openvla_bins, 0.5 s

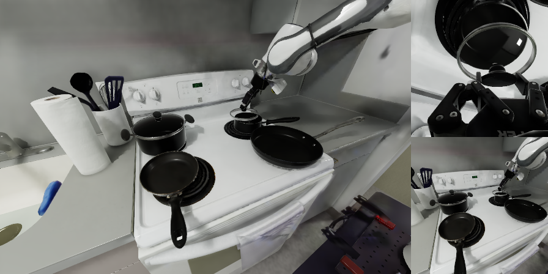R 202 -162 724, -31 64 71, -57 47 -67, 63. Camera 407, -4 -84 -55

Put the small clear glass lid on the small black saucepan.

139 128 131 126 123 134 65
